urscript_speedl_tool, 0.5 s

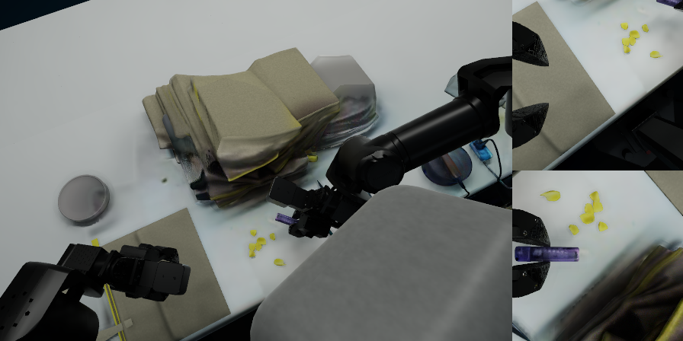R 96 800 149, -24 97 8, 33 0 94, 20. L -187 740 19, 25 97 -4, -16 0 -99, 49. Camera 860, 0 94 34, 100 0 0

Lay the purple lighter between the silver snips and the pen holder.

speedl(in_tool([-0.013, 0.009, -0.003, -0.01, 0.00, 0.04]), a=5) # right
rq_move(255) # right
speedl(in_tool([0.000, 0.000, 0.000, 0.00, 0.00, 0.00]), a=5) # left
rq_move(116) # left
